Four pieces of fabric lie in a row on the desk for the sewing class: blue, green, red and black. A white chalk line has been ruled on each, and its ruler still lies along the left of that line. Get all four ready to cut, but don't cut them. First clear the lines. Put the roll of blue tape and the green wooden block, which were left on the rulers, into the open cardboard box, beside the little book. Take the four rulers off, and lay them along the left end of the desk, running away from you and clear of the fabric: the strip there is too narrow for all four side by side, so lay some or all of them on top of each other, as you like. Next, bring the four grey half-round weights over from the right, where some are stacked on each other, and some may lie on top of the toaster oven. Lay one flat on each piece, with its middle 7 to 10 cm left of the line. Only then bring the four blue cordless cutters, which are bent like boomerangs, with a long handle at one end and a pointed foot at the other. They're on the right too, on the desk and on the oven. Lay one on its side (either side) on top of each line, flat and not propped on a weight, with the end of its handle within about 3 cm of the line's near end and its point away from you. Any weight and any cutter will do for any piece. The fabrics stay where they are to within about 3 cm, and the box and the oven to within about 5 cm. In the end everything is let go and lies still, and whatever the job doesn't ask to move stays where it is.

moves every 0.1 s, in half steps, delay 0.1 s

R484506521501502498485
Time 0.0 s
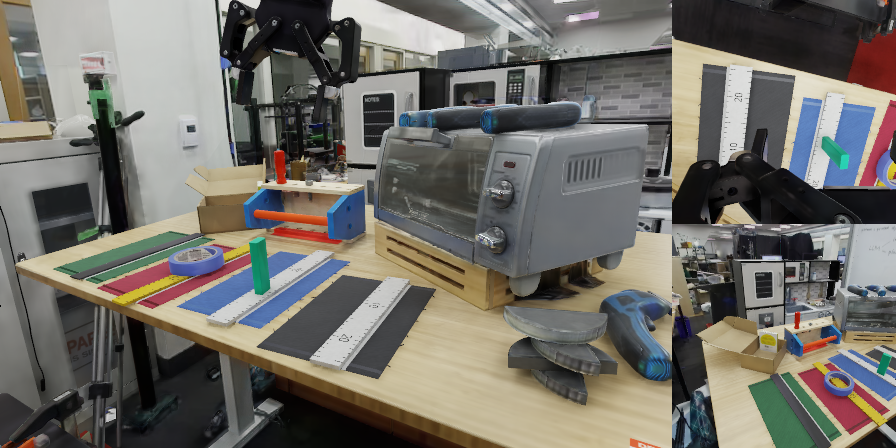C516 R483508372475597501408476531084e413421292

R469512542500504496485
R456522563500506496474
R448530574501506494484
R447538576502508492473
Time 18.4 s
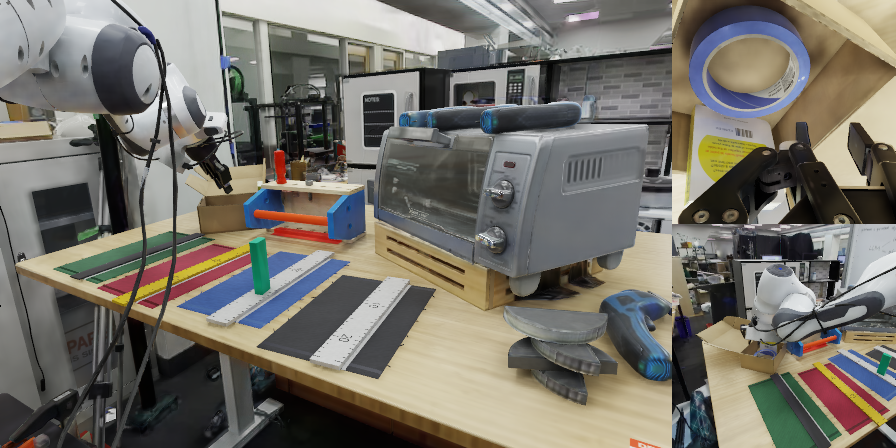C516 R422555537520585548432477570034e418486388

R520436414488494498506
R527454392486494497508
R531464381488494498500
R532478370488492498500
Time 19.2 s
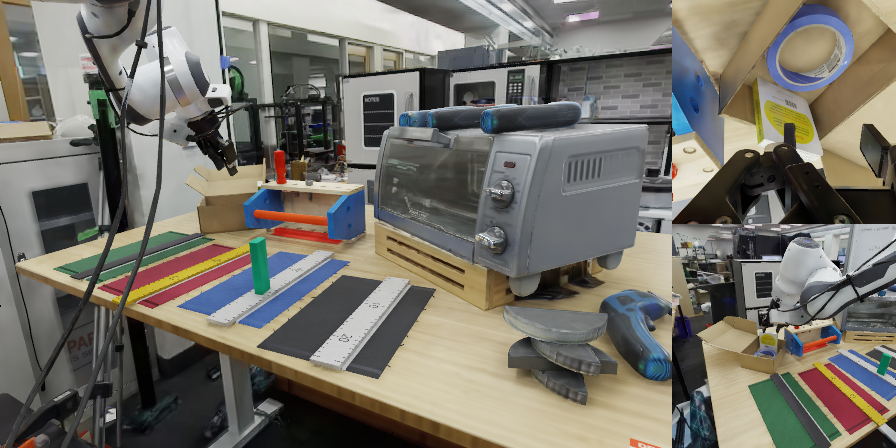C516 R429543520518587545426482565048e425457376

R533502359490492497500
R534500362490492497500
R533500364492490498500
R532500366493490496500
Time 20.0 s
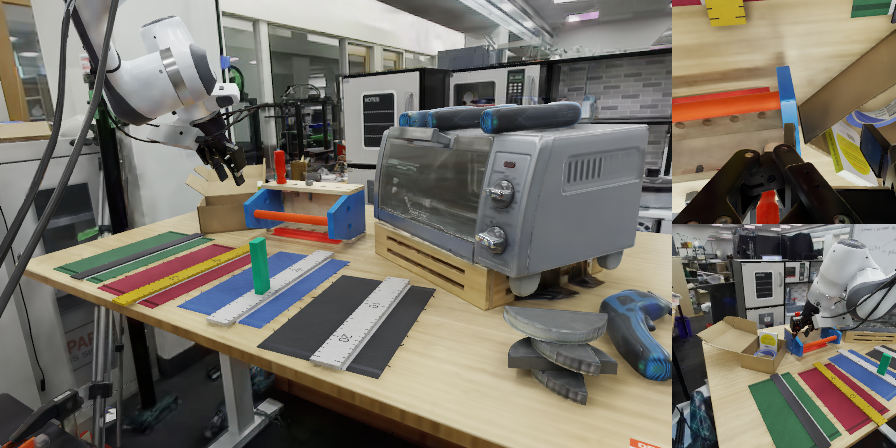C516 R439545491517590541419489557048e428439359

R535496369495492497500
R534498371495492497500
R533498373495492497500
R533498373495492497500
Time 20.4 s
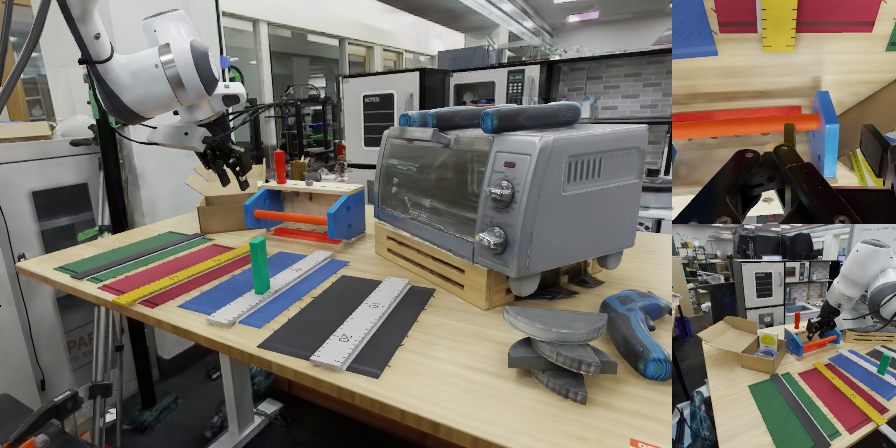C516 R444545478515591540415491552048e429433351

R532496374495492497500
R534496375495494497500
R534496375495494497500
R534496375496494495500
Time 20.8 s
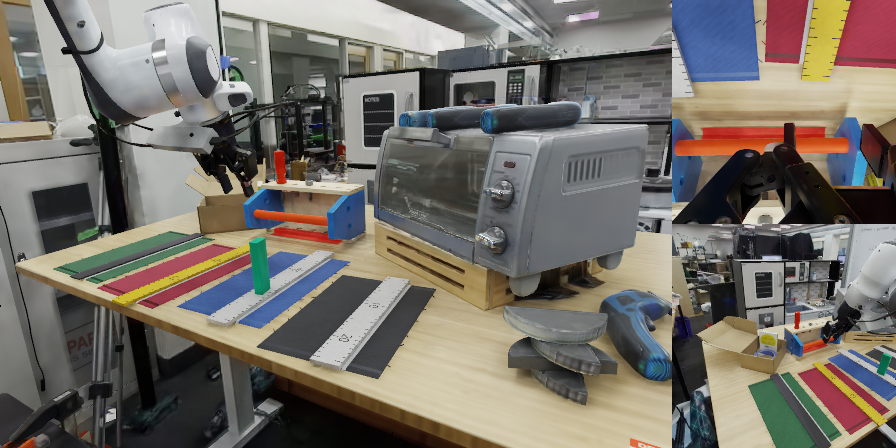C516 R449546464514592538412494547048e427428342

R533496377497494496500
R533496377497494496500
R535496378497494496500
R535496378496494495500
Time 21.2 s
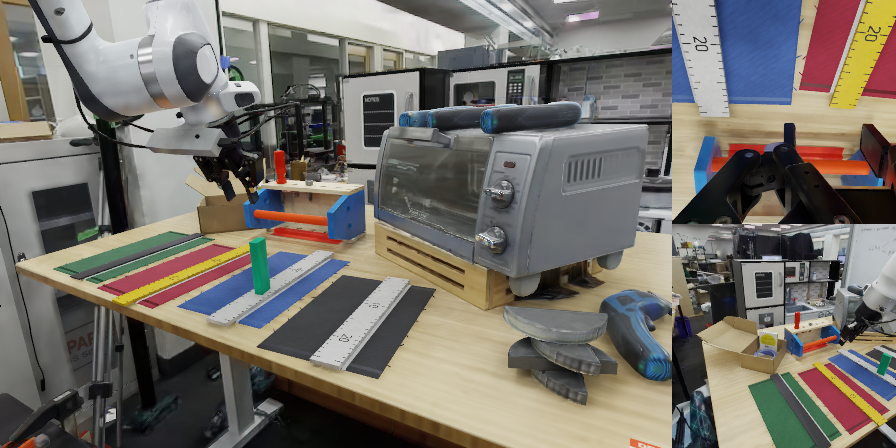C516 R453547450512592536410495543048e424424334

R534494380498494495500
R535494381498496495500
R538494380498496495500
R537494386
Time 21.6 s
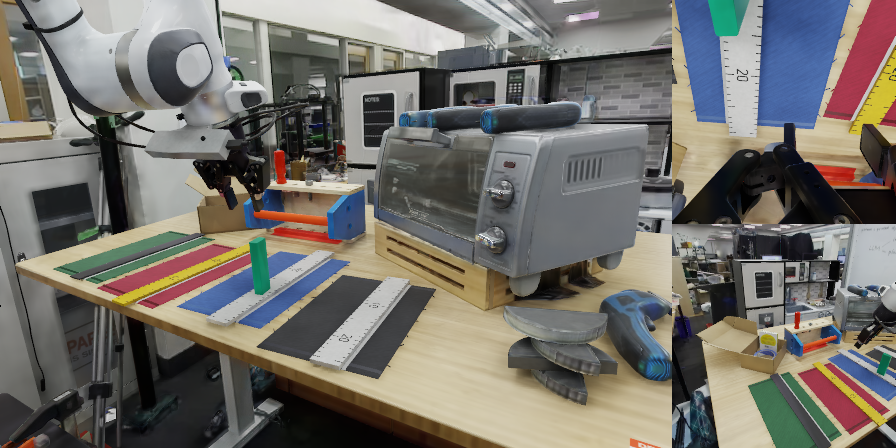C516 R457547438511593535408497538048e421422327

R531494399500498496500
R520494414
R508492437
R506492446501502498500
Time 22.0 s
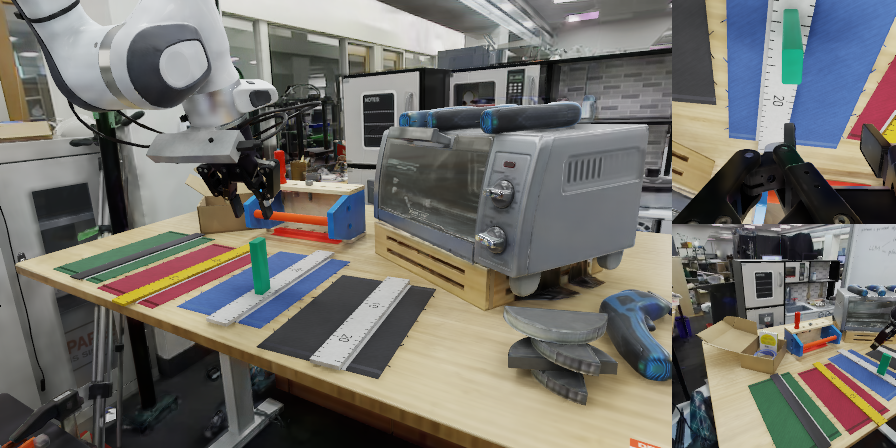C516 R463548425512593534407500535048e417421320

R505494451
R506494454
R508496455502502501500
R506496458
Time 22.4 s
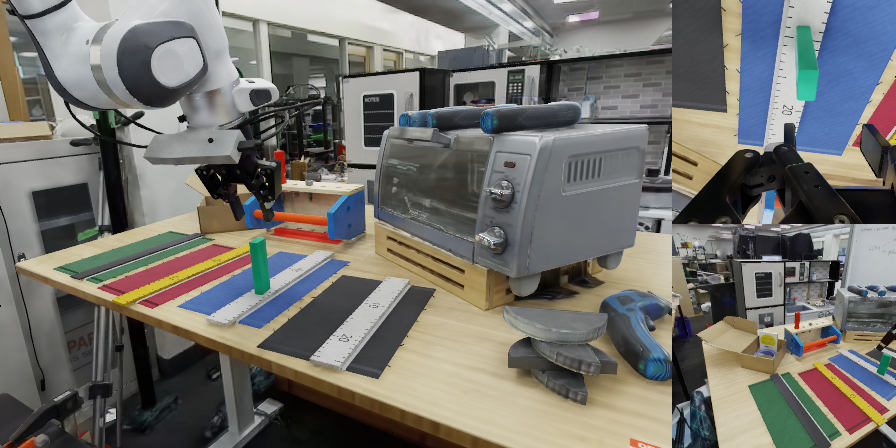C516 R464548420513593533406501534048e416420317

R505494460
R503494461
R502494462
R500494466
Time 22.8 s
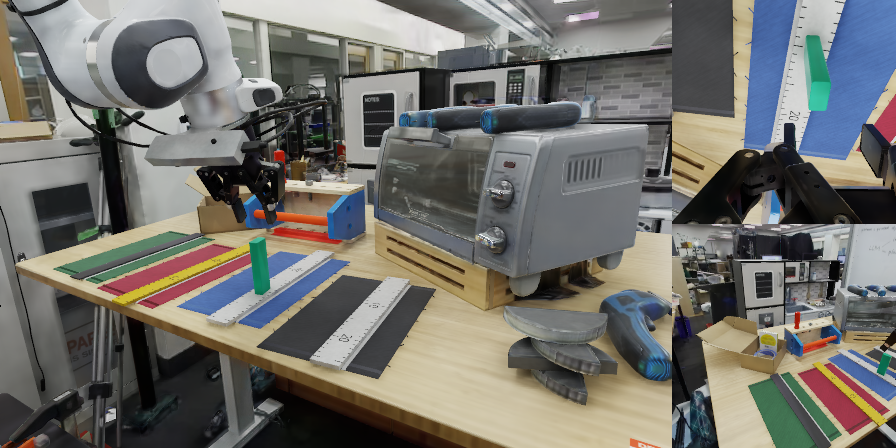C516 R466548417513593533406501534048e415420315

R499494472
R497496476
R497496480
R497496480
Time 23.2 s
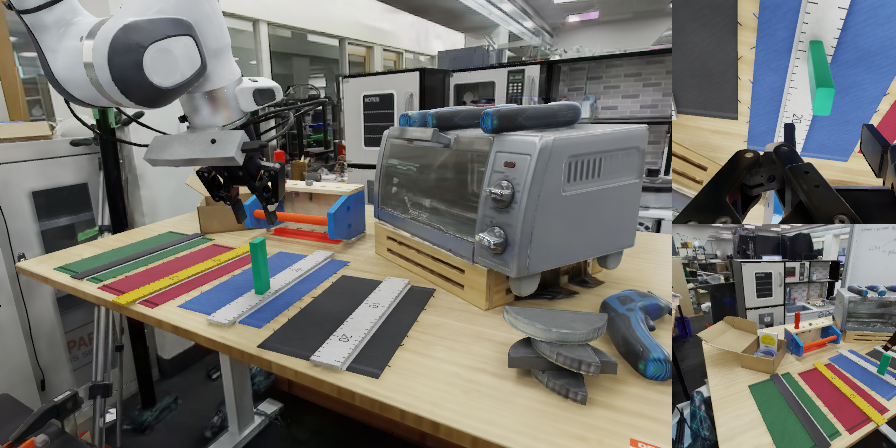C516 R466548416513593533406501534048e415420314

R497496480
R498496483
R498496487
R498496495
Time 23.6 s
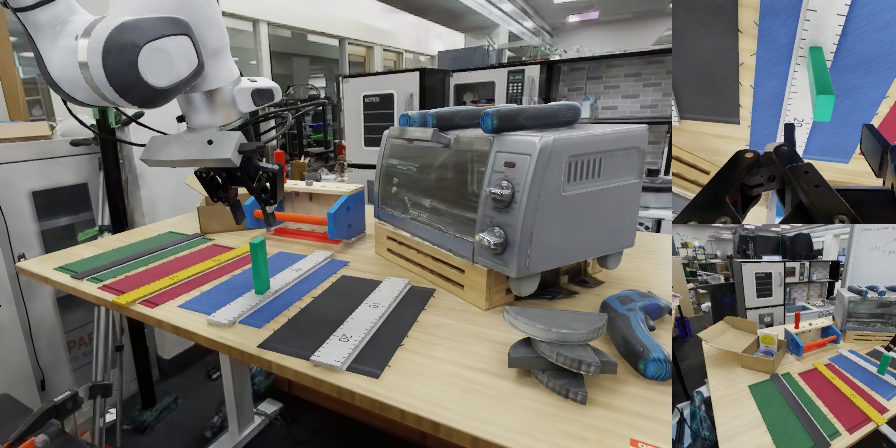C516 R466548414512593533406500535048e414420312

hold
hold
R503502504
R503502504
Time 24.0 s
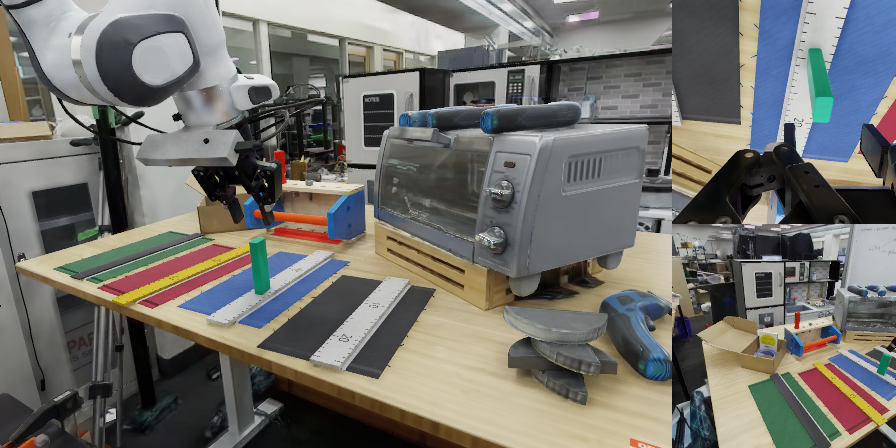C516 R465547413513593534406500535048e414420311

R501502503
R501504503
R501504503
R501502503
R501502503
R501504503
R501522507498494499500
R502536510498490499500
R503544511498486499500
R503542511497488501500
R504536509500492500500
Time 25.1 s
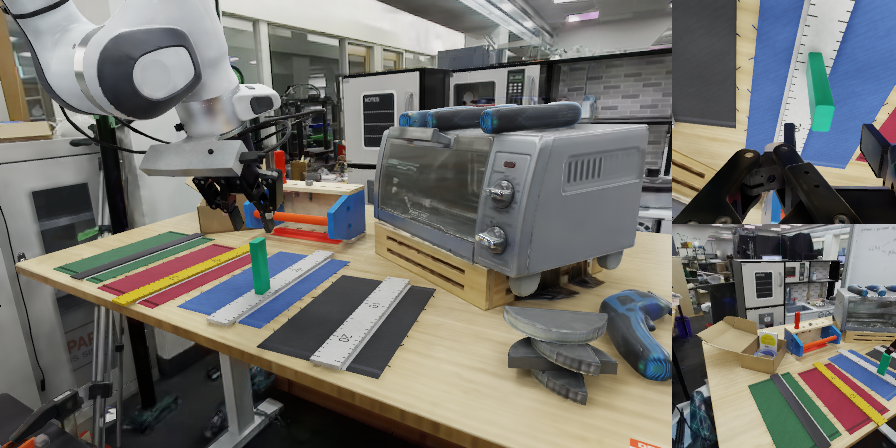C516 R465551413512593534405500532048e416420314

R505528512
R505522512
R503520511
R504518509
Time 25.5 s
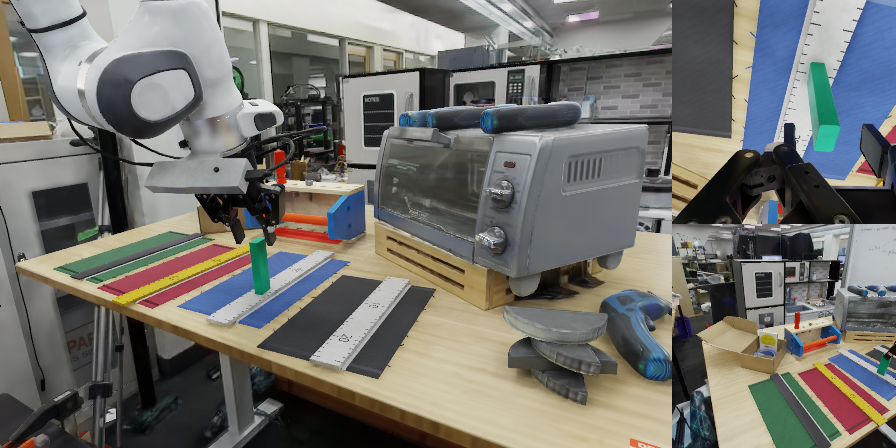C516 R465556413511593535405500530048e419420319

R504512509
R506510510
R505510512
R505506512
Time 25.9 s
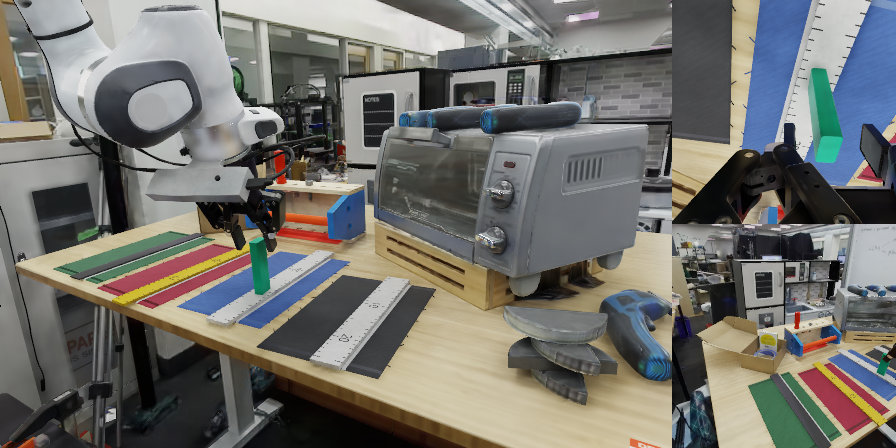C516 R465558413511593535405500530048e420421321

R503504511
R503500511
R503498511
R504498509
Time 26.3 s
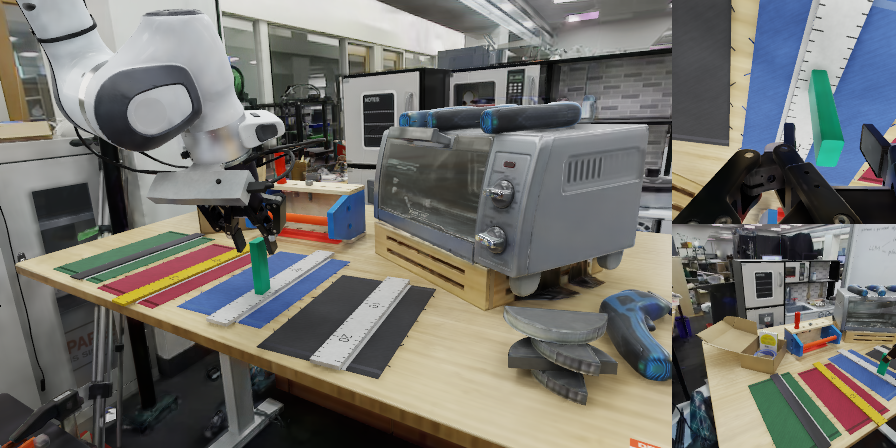C516 R465559413511593534405500530048e421421322

R504498509
R503498508
R502500505
hold
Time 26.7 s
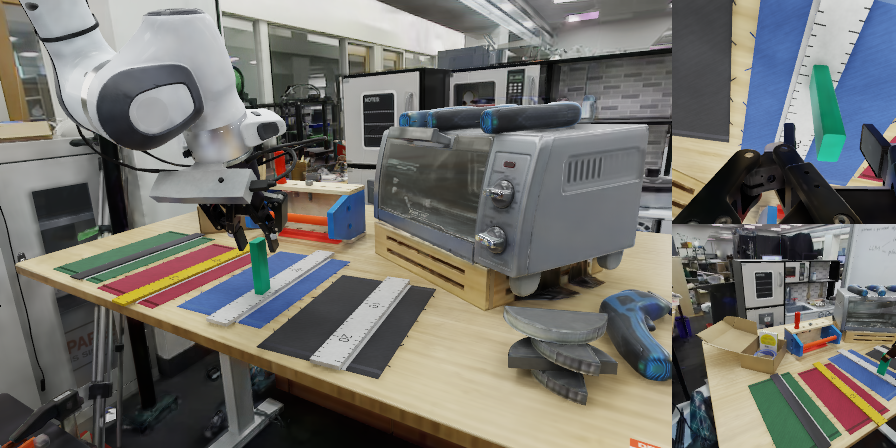C516 R466559414511593535404500529048e421421323

hold
hold
hold
hold
R498498499499500502460
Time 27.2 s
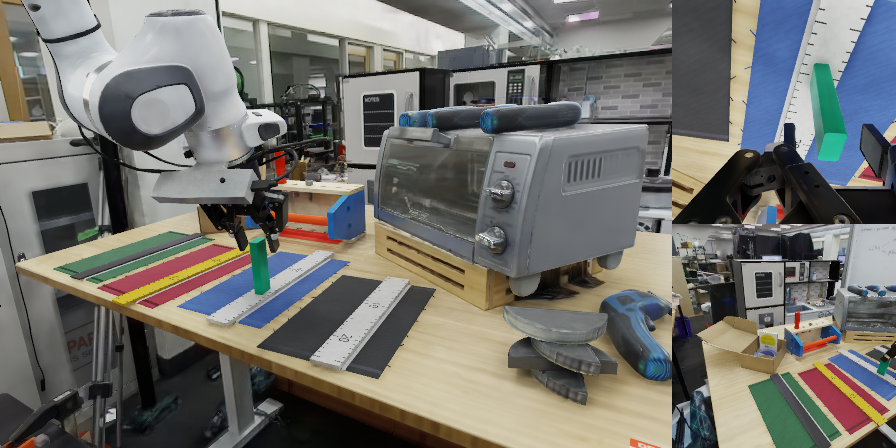C516 R466559415511593535404501529048e421421323

R498498499499500502460
R498498499499500502460
R498500499499500502465
R498500499499500502475
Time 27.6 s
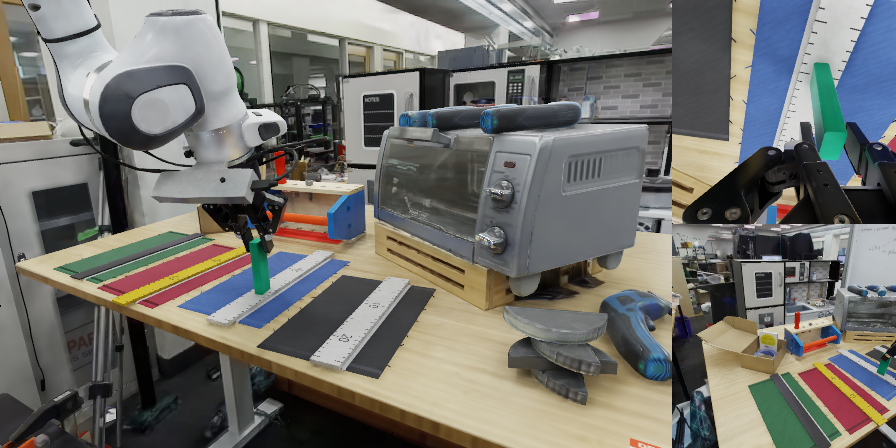C516 R466559415511593535404501529020e421421323

R498500499499500502484
R498500499499500502485
R498500499500500500485
hold
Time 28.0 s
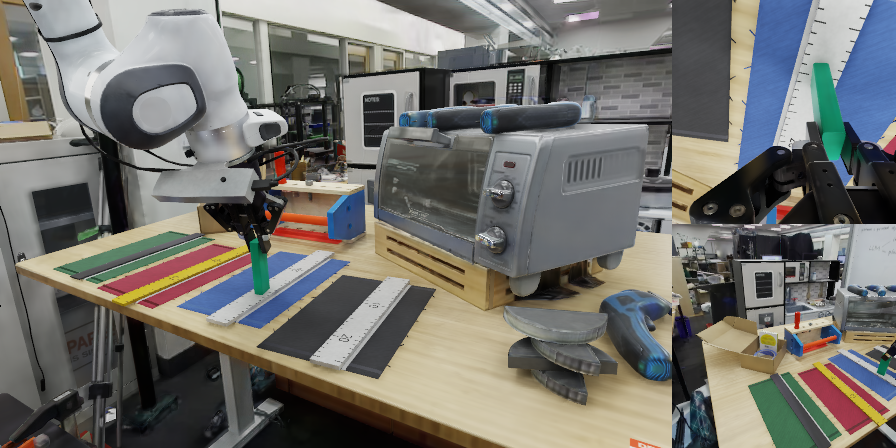C516 R466559415511593535404500529015e421421323

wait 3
R499482497
R499466497
R495440504497500501490
R494416511
R489410530497502501490
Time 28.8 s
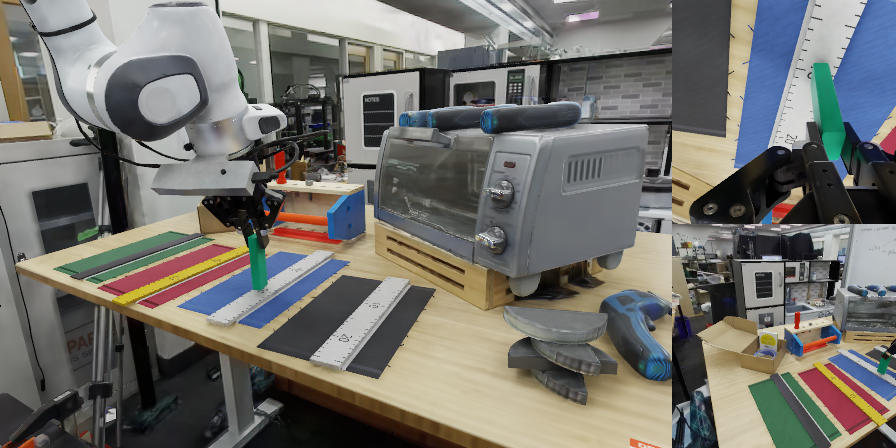C516 R465556416509594534404500527015e420421320

R483414545496502500490
R477438560494502499490
R475460573494504499490
R476478580493504501490
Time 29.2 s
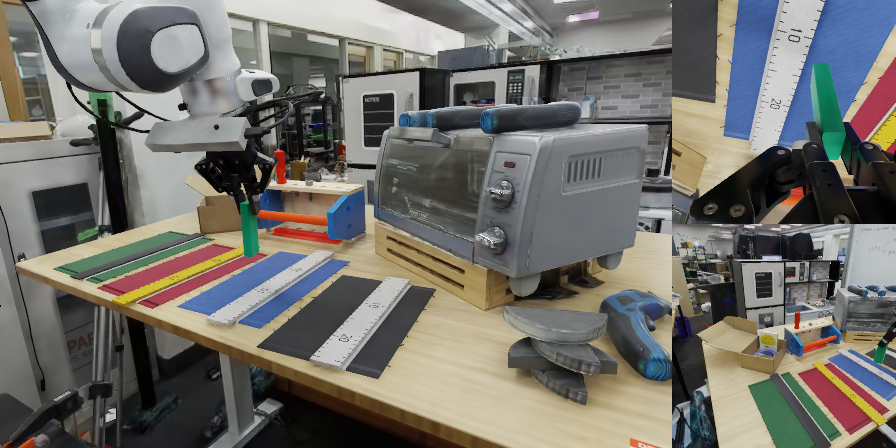C516 R461544423508594533403499526015e416420315

R475490586491504500490
R479496593490504502490
R479500595490504502490
R480500598490504502490
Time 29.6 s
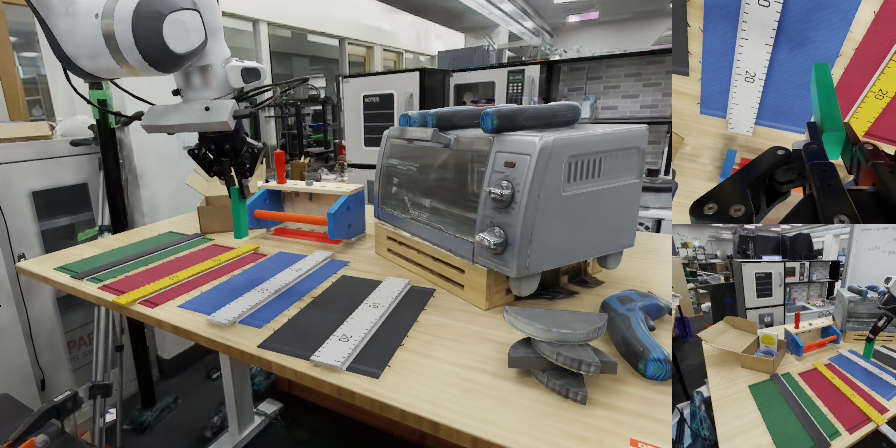C516 R455540434507595530403500525015e417420320

R479500600490504502490
R478500602490504502490
R476500602490504502490
R473498603490504502490
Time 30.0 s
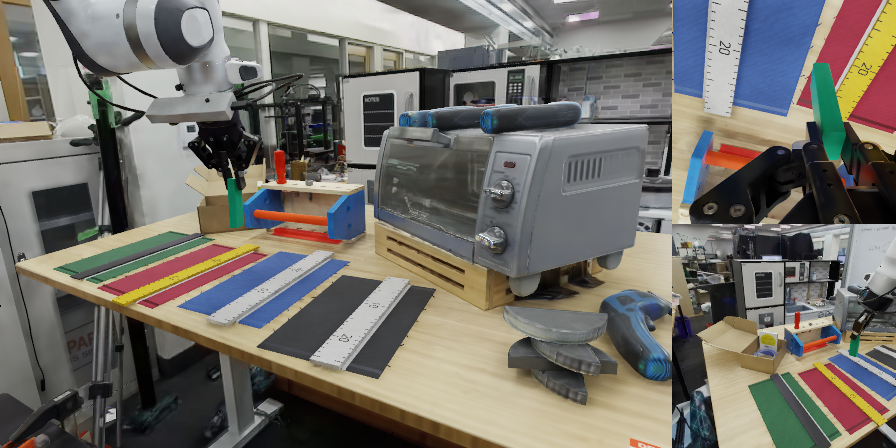C516 R451539446506596526403500525015e421423329

R472498605490504502490
R472498605493504501490
R471498607494502499490
R472498605
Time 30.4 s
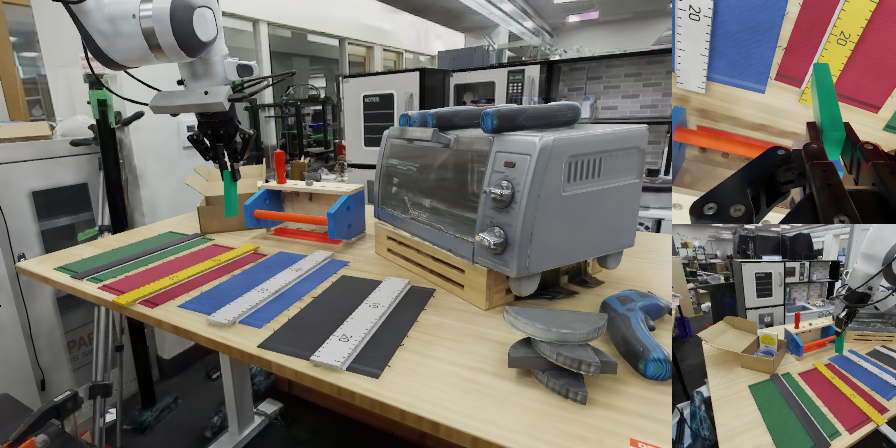C516 R446537460505597522403499524015e424426339

R472498605
R474498606
R476498607501504498490
R477498608
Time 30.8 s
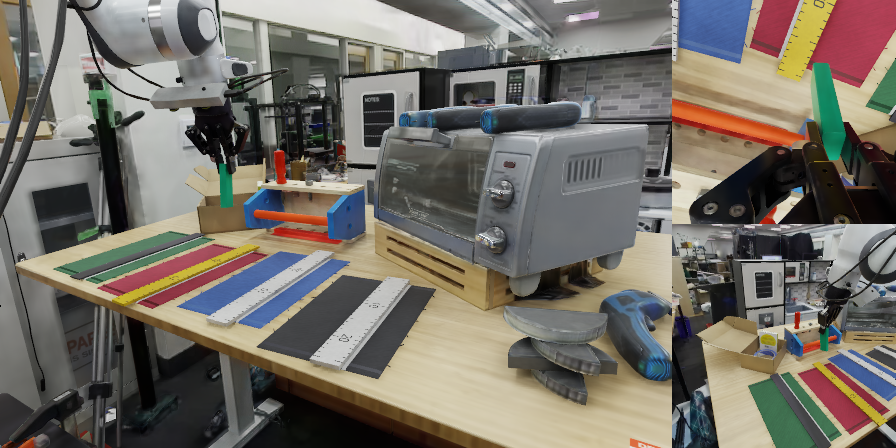C516 R441535473505598521403500523015e426431348

R479500609504504497490
R481500610506504497490
R481500610506504497490
R484500609507504495490
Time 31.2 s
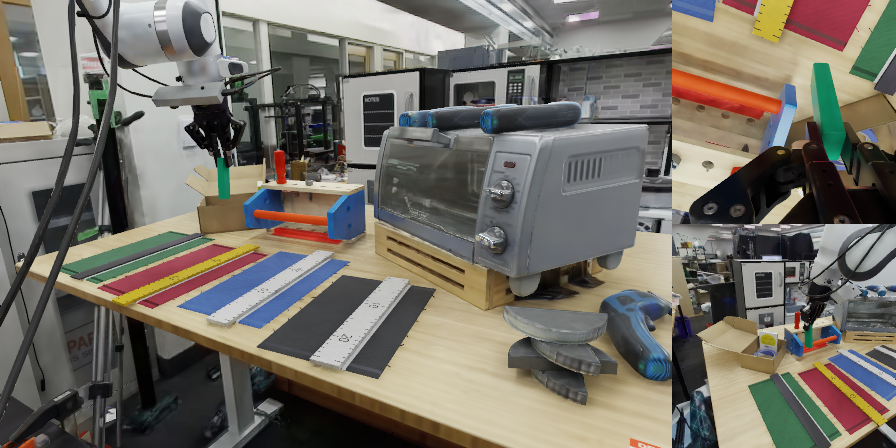C516 R436534487504597523402499521015e426437357

R485500610507506495490
R487500611509506496490
R489500612509506496490
R491504613509506496490
